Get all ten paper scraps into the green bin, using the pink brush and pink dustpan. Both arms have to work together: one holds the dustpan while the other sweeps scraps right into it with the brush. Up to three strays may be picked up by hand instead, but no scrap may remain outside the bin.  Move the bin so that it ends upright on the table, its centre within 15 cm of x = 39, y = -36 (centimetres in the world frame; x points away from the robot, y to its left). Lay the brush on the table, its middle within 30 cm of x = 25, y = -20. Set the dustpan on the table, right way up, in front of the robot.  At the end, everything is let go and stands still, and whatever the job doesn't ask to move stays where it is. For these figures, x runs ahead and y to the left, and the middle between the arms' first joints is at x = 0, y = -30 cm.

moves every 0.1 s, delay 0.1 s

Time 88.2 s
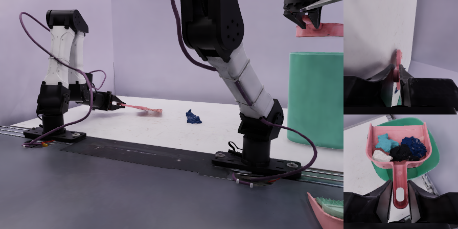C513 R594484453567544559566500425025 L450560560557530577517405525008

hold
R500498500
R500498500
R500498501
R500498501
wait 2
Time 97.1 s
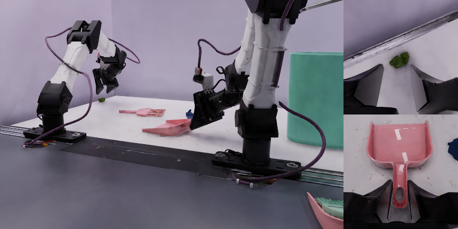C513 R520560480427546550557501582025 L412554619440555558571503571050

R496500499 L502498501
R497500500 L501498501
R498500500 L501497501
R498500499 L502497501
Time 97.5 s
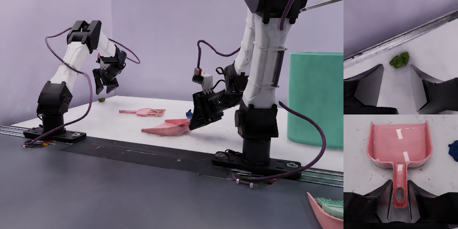C513 R519560480426545550556500583025 L412555619440555558571503571050

L502498501
L502498501
L501498500
R499500499499499501536 L504496505501507499500
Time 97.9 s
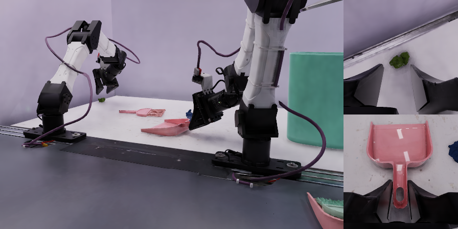C513 R519560480426544550556500583025 L412555619440555558571503571050

R499500499499499501536 L507495509501513499500
R500501497498499501533 L508495512501523498500
R501501496497500500500 L508493511501530498500
R503496492495500500500 L507487510501537497500
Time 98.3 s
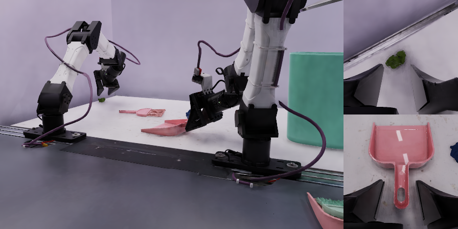C513 R518560480425544549555501583060 L414557620445556562576504564050

R505492489493500499500 L507475513503541496500
R509478491493502499500 L510469515505544495500
R513466496494505498500 L513470514505545495500
R518465519491515493500 L514475511505546496500
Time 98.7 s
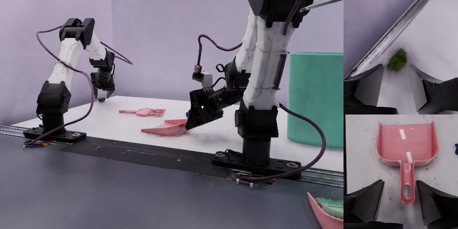C513 R518559477424546547554505584060 L412560621468563571593505537050

R520471538485524488500 L515480508504546496500
R520488550477530485500 L511487508505536497500
R518502553472533483500 L507492510507526497500
R519510549470534482500 L508499509507517497500
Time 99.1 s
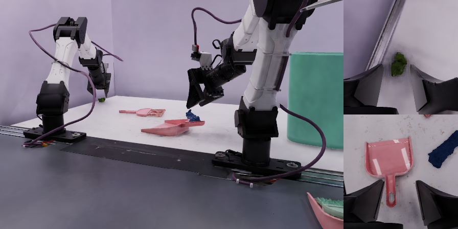C513 R520545490436555554567506574060 L411559623500565576600501500050

R520507548471534481500 L510507507506511497500
R520501547474533481500 L510514504504508498500
R520500544476532481500 L508520501502506498500
R520501536477529482500 L507521498501504498500
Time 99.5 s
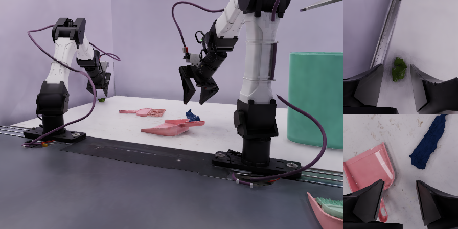C513 R520546508459576551585511551060 L411559625507561579600501491050

R520501531478527483500 L507518498501504498500
R519502528479525484500 L506512499501503498500
R519504526480524484500 L506508500501503498500
R515511524486519487500 L506506499501503498500
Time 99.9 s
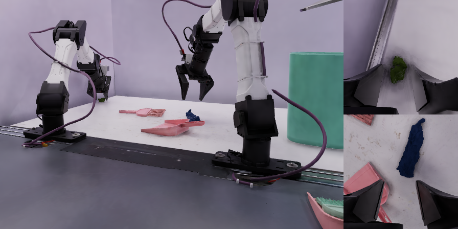C513 R521545523478588543595509530060 L411563625507562578600501490050

R511518522491514489500 L506506499501503498500
R512521506493509491500 L506505499502503498500
R512518499495506492500 L506505499501503498500
R512508495497504493500 L506505499501503498500
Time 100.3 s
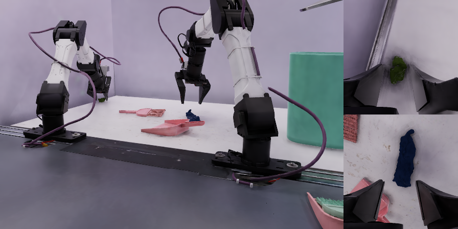C513 R521552531488592536598506518060 L412564625508562578599501490050

R511502496499503494500 L505503500501503498500
R511502496499503494500 L503502500
R510502496499502494500 L501501500
R510500498499502494500 L500501500
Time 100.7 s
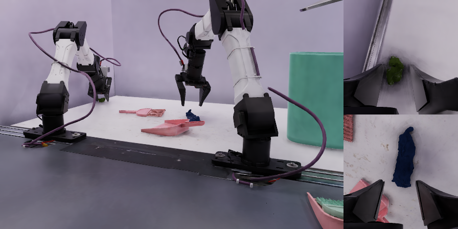C513 R521553530489593535598505517060 L413565625511561579599499487050

R510499498500502494500
R509499498499502495500
R507499497499501496500 L498501499
R504499497
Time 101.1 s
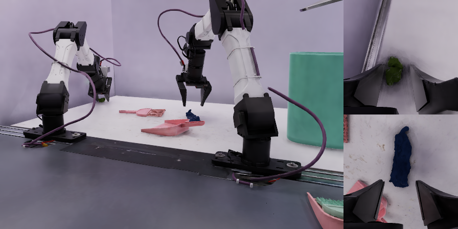C513 R523553530493593536599502516060 L413565625511560579599499487050

R502499498
hold
hold
R499498501
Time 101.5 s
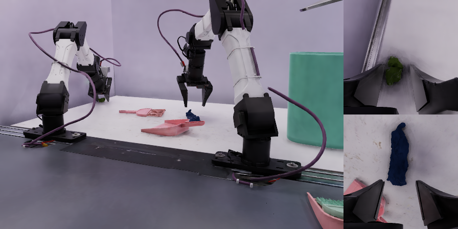C513 R524553529495594534599500515060 L413565625511560579599499487050

R498498501
R498498502
R499498502
R499498502
R499498502
R499498502
R499502505501503501509 L500500499499499500460
R498506507502506501509 L499499499499499500460
R497515511502509501507 L500499499499499500462
